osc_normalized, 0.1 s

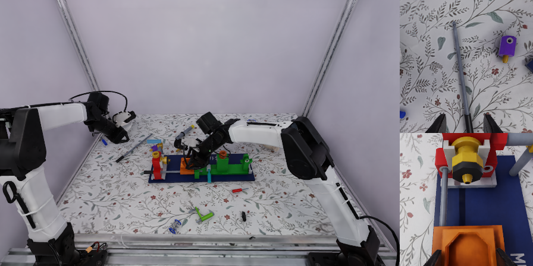R 345 69 70, -1 67 -74, 100 2 1, 50. L 449 357 115, 45 -23 -86, -65 -75 -13, 36. Camera -173 6 660, 77 2 -64, 1 -100 -2

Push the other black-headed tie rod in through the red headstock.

[0.000, 0.000, 0.000, 0.000, 0.000, 0.000, 0.84, -0.003, 0.029, -0.031, -0.002, 0.025, 0.026, 0.18]
